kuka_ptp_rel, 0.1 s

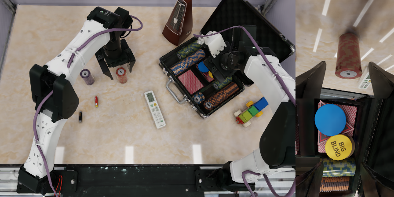R joints -2 101 70 -35 -8 -45, 392 -316 71, 42 13 -90, 65 -74 19, 61. L joints -29 144 136 -84 0 -53, 391 66 60, -2 1 -100, 42 -91 -2, 69. Camera 45 -30 779, 31 -1 -95, -1 -100 1

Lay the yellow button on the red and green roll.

R: GRIP(61.3)
L: PTP_REL {A1 0.10, A2 -3.04, A3 -2.99, A4 1.07, A5 -0.39, A6 0.51}
L: GRIP(69.7)
